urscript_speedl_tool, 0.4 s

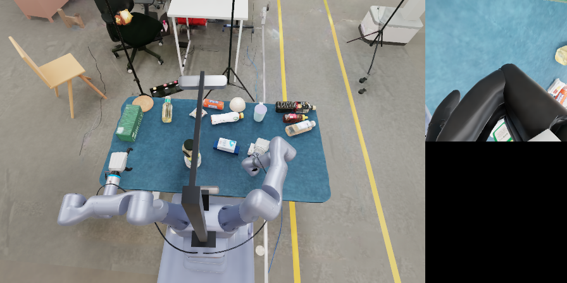R 265 1211 624, -32 94 12, 37 1 93, 61, tips -22 88 126, -37 139 142, -32 79 89, -45 82 71, -59 81 57. L -451 1100 513, 28 85 45, 5 -48 88, 92, tips -1 76 137, 13 156 144, 18 81 91, 33 83 75, 50 82 65. Camera 1274, 0 87 50, 100 0 0

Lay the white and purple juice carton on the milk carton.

speedl(in_tool([0.004, 0.001, -0.011, -0.01, -0.01, 0.00]), a=5) # right
rq_move(211) # right
set_thumb([0.000, 0.000, 0.000]) # right
set_index([0.000, 0.000, 0.000]) # right
set_middle([0.000, 0.000, 0.000]) # right
set_ring([0.000, 0.000, 0.000]) # right
set_little([0.000, 0.000, 0.000]) # right
speedl(in_tool([0.000, 0.000, 0.000, 0.00, 0.00, 0.00]), a=5) # left
rq_move(7) # left
set_thumb([0.000, 0.000, 0.000]) # left
set_index([0.000, 0.000, 0.000]) # left
set_middle([0.000, 0.000, 0.000]) # left
set_ring([0.000, 0.000, 0.000]) # left
set_little([0.000, 0.000, 0.000]) # left
